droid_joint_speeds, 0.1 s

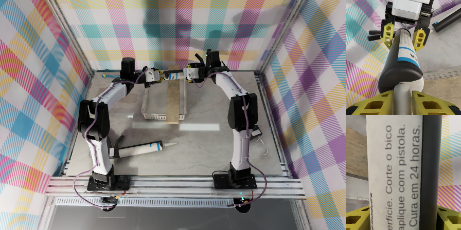R joints 12 123 107 -25 -35 -85, 547 -100 194, 49 68 -55, 70 7 71, 49. L joints -14 113 88 0 52 58, 487 48 239, 35 -90 -27, -81 -14 -57, 16. Camera -189 -9 980, 51 0 -86, -1 -100 -1

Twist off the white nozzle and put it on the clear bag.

[0.00, -0.03, 0.00, 0.00, -0.05, 0.00, 0.93, 0.01, 0.01, -0.01, 0.04, 0.03, -1.95, 1.00]
